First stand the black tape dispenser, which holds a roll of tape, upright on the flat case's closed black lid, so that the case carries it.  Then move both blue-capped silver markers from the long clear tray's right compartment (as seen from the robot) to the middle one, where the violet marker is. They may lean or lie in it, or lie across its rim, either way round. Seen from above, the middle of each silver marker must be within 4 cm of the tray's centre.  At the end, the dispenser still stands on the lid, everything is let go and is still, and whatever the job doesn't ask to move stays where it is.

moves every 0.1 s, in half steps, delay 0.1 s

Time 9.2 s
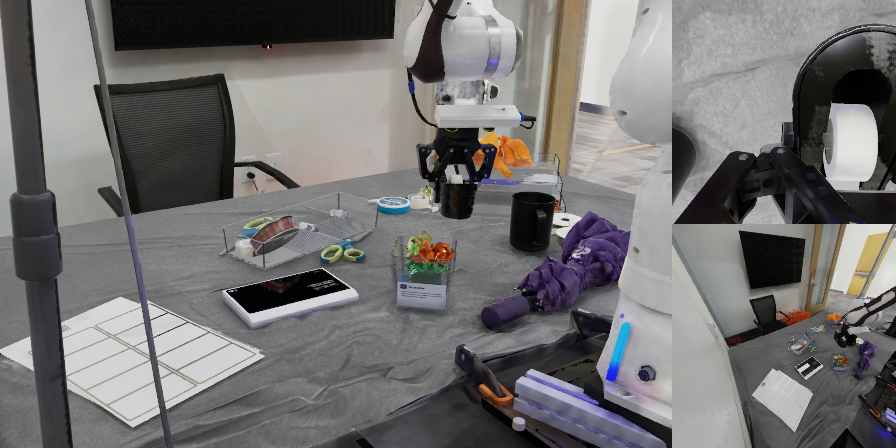C519 R549593542499600500400499497058e573452456

R433474452500538498490
R429474451500540498490
R431474453500538498490
R427476453500538498490
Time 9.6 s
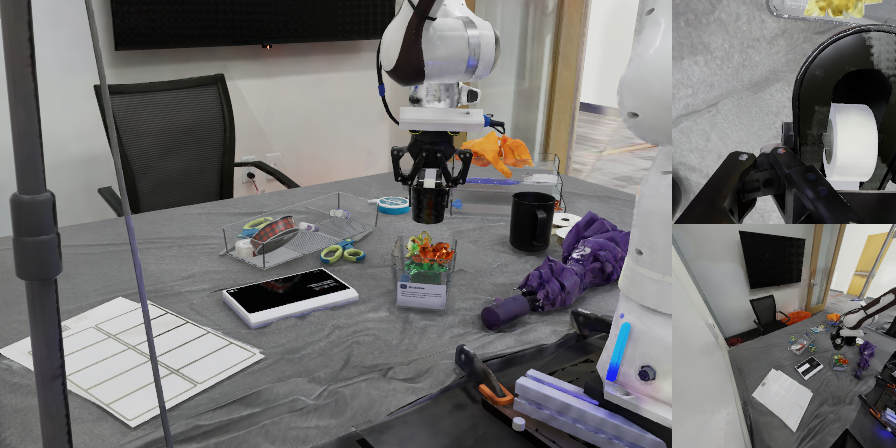C519 R537594537499600500401499516058e570452454

R425476453500540498490
R429476457500538496490
R425476459502538496490
R423478461502540496490
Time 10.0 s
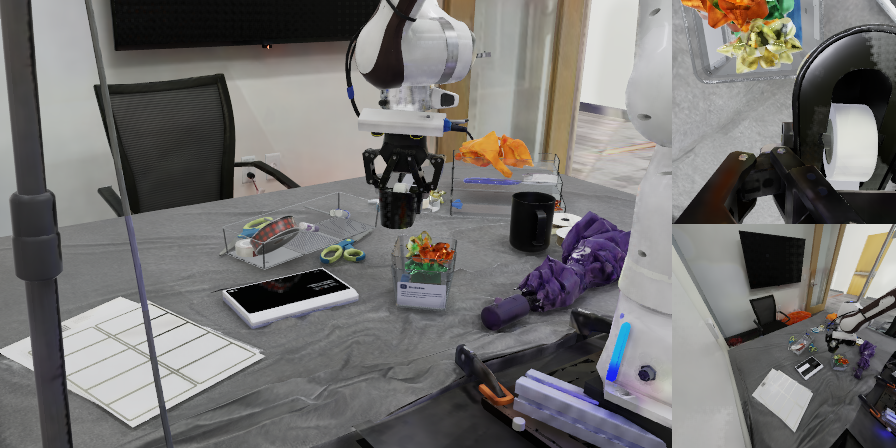C519 R525594530499600499406499533058e567452452

R425478465502538496490
R424480467502538496490
R422482469502540496490
R424486473500538496490
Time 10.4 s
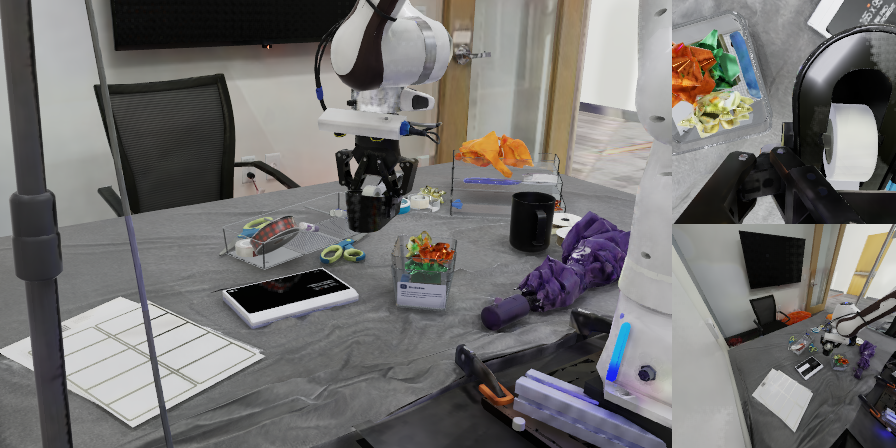C519 R512593524498600500413498550058e563452449

R422488473500538496490
R420488471500540494490
R422488471500538494490
R418490469498540494490
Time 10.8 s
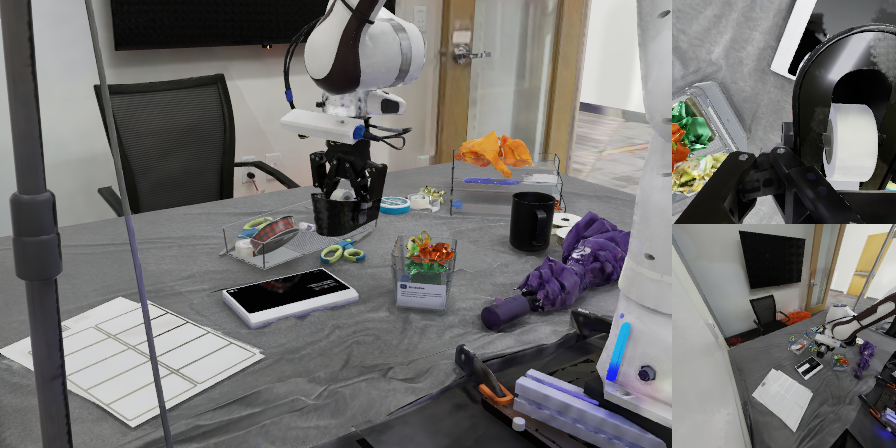C519 R500593518498600500424498565058e559454448

R416492470498540494490
R420492471498540496490
R422506471498538496490
R422520471498538496490
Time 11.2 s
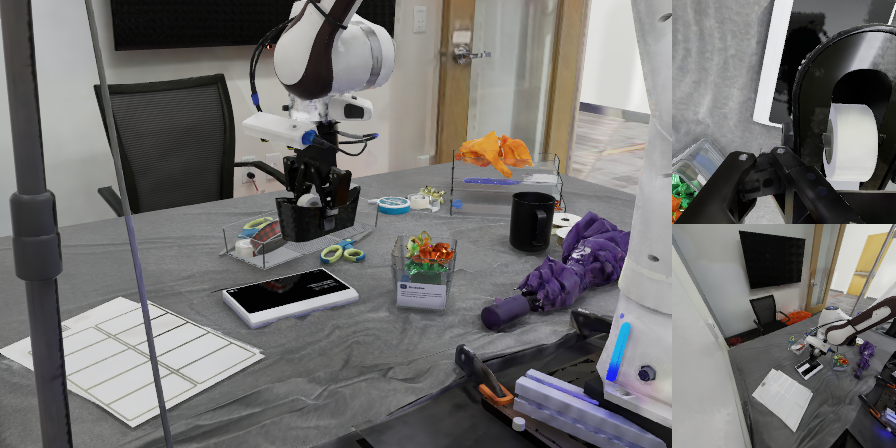C519 R488594513498600501436498577058e553456447

R432526474498534496490
R445540482498524496490
R459546491500516496490
R468544498500510498490
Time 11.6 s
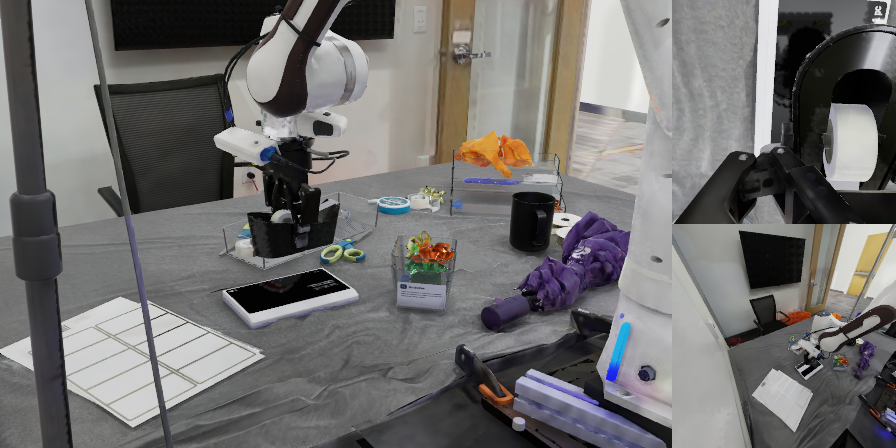C519 R478600508499600500446500584058e546461447

R474536504502508498490
R478528505502508500490
R482518505502506500490
R484512505502506502490
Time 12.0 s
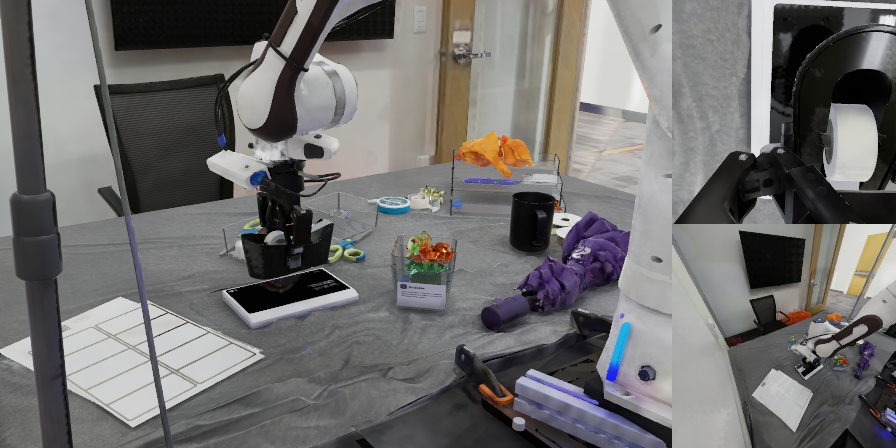C519 R476608508501600499448501585058e541465448

R486506505
R488504505
R490504505
R490504505
